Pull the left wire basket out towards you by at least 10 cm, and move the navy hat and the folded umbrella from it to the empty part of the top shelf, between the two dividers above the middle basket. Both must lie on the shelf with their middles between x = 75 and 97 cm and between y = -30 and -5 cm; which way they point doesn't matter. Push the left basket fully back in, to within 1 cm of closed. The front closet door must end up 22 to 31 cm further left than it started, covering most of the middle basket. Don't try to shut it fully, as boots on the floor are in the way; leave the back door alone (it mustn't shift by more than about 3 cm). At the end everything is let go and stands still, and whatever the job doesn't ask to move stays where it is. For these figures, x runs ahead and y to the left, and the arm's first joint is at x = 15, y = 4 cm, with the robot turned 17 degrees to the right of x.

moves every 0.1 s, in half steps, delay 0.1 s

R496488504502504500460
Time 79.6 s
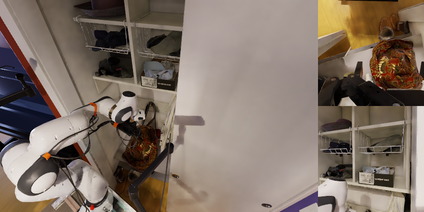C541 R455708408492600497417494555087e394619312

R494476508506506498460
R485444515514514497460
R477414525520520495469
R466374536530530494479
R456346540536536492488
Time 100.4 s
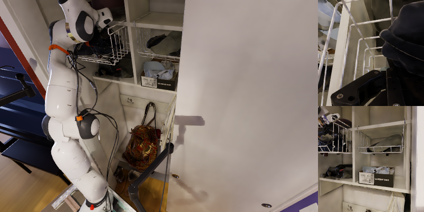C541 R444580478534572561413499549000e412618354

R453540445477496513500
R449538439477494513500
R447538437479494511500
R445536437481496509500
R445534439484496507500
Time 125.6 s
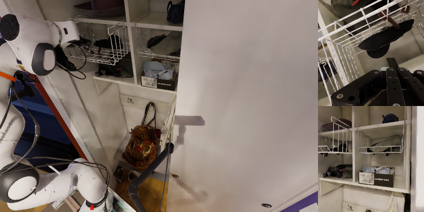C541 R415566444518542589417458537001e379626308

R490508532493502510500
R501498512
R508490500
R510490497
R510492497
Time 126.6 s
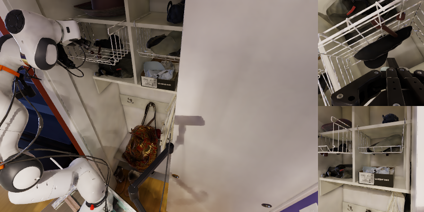C541 R413568450517547587420456540001e379624313

hold
hold
R496500500
R496500500
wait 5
R491502516501486490500
R486502533501474482500
R478504565500452466500
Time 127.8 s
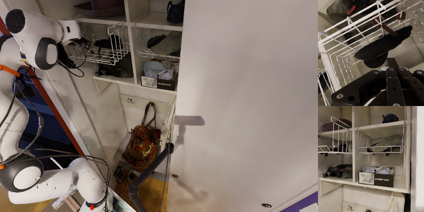C541 R413568450516547587418457538001e381623313

R477502591501436454500
R476504611501426448500
R475500623503424448500
R481502631508440458500
R488504638512456469500
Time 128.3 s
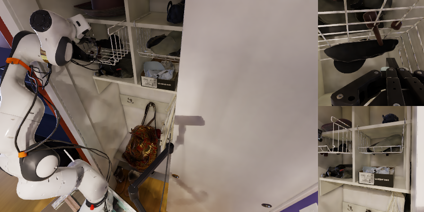C541 R409571465497548588401484505001e391619318

R492510638515472477500
R495512636517480481500
R491508626517488487500
R490502616517492491500
R490496604514496493500
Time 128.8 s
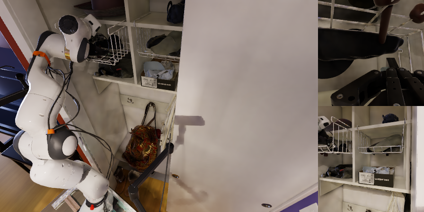C541 R408576488489543589401496489001e401615332

R491490598512496495500
R491494586508498494500
R494498576
R495508560498500498500
R495520546492500500500
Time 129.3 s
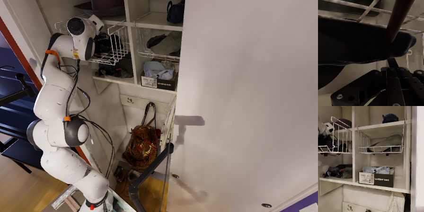C541 R406579504488541590401500487001e406616344

R496518528490502499500
R497516516490502499500
R498510508492500500500
R498508504
R496510496494502498500
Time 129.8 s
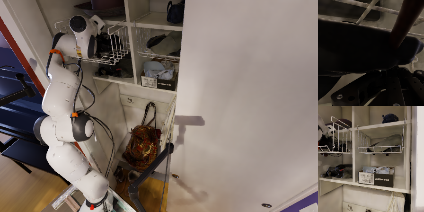C541 R406581508488546588401499487001e408616350

R497510488492504498500
R496512472488506497500
R494514456484506497500
R492514435480508497500
R492514421478508497500
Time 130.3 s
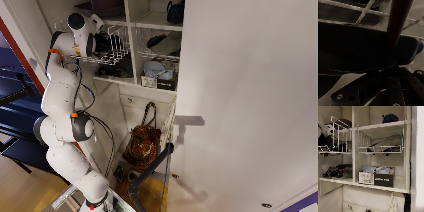C541 R405582505489550586401499488001e408616349

R501512410478512497500
R509510404478518495500
R521510403484522495500
R527510403490524495500
R537512404494526498500
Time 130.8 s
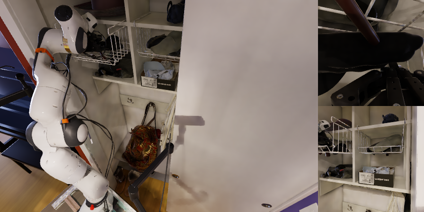C541 R404582490494560580400498494001e404616342

R543516404496526498500
R551520407496526498500
R555522407498526498500
R561522411498524498500
R565522415498524498500
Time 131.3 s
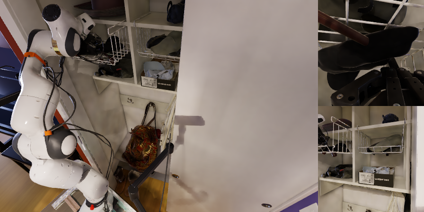C541 R411581476505561579400499507001e399616331

R558522429498522500500
R549522441500518500500
R532520460500512500500
R519520475500508500500
R511504485
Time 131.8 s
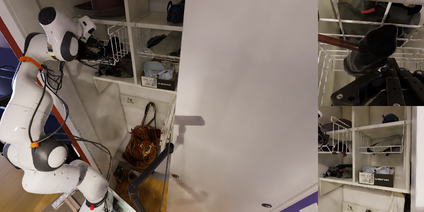C541 R419582466513561578401500516001e395617323

R507490490
R504470492500506500540
R504450494502508500540
R508452494504520504540
R514462497506530506540
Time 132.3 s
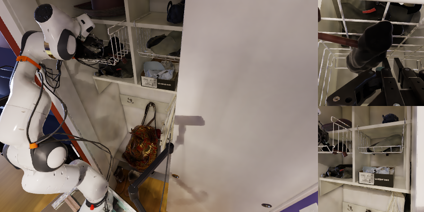C541 R419578463514561578402499519017e395617323

R518478497507540510540
R518486493507544510540
R521492489507548512540
R521492485509550513540
R519494485507544510531
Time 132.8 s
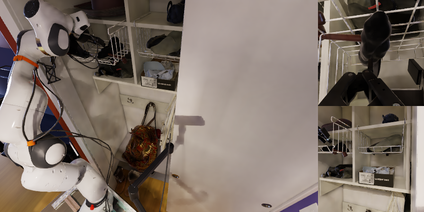C541 R422575463526560576408491538057e393617326

R515494485508536506522
R511496489504524502513
R508498492502514500500
R506498494500508498500
R506498496500506498500
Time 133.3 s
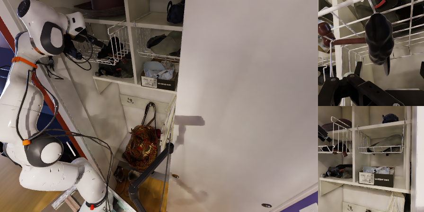C541 R423574461536559572418484555088e389618327

R504498498500506498500
hold
hold
hold
hold
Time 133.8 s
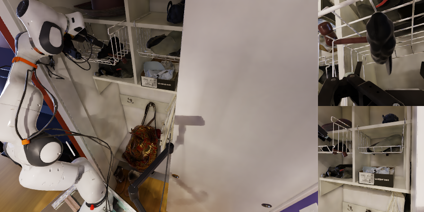C541 R424574461539559571419484557088e389618328

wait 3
R504504504496496496500
R506510508490492491500
R511516517481484483500
R515522525473478478500
R516528531473478480500
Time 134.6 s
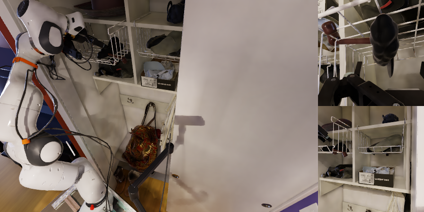C541 R425575460540560569418491556088e389618328

R518534535477480487500
R514538533482484493500
R510542529488488497500
R505540522492490498500
R501540516494492498500
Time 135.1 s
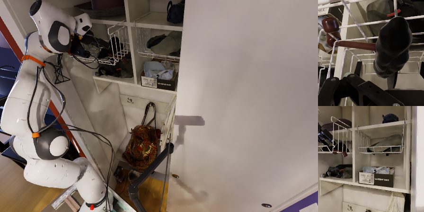C541 R429582465539566564414502551088e393617332

R495536512498494498500
R493530512500494498500
R494520508502494498500
R492514506502494498500
R492510504502494498460
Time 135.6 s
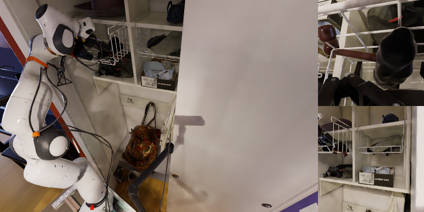C541 R430586466539568562414504551088e392617332

R492508504502494498460
R494506506502492498460
R494506506502492498460
R496506504502494500460
R498506502502496500460
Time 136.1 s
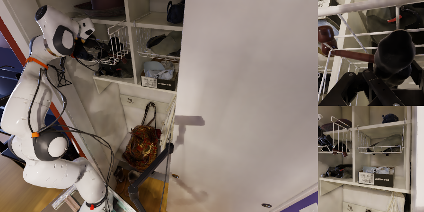C541 R429587466539567563413504550056e392617331

R496504500500496500460
R496504500500498502461
R496504500500498502461
R496504500500500502461
R496504500
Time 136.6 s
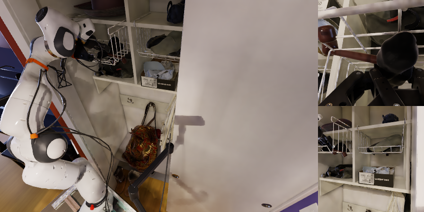C541 R429587466538566564412504548040e392617330

R498504500
R498504500
R498504500
R496494498
R494484496502500500490
R491468489504500498490
R489452485506500496490
R491444483506500494490
R495436484508502494490
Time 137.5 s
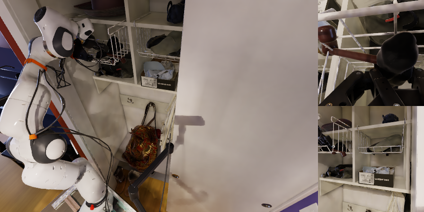C541 R428586466538566565412504548040e391617329

R499444488506502496490
R502456492504502496490
R506464496
R508468500
R508468500
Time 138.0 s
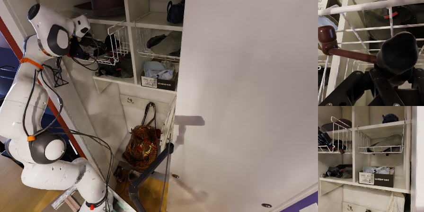C541 R426583464538564566412504548040e391617329

R508468500
R510470503
R510474503
R508482502
R506492502
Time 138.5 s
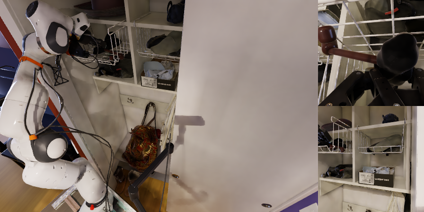C541 R427579464539563567412504548040e392617330

R502498500
hold
hold
R498502498
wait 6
R495496488502500498490
R489490477
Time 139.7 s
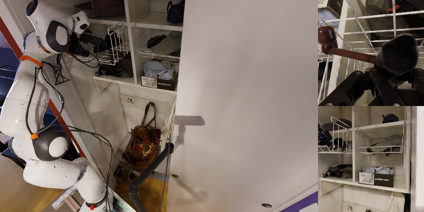C541 R427578464540563567412504548040e392617331

R477478451508498494490
R468466428512498493490
R461456408519492491490
R454450395525486489490
R466440392534484492490
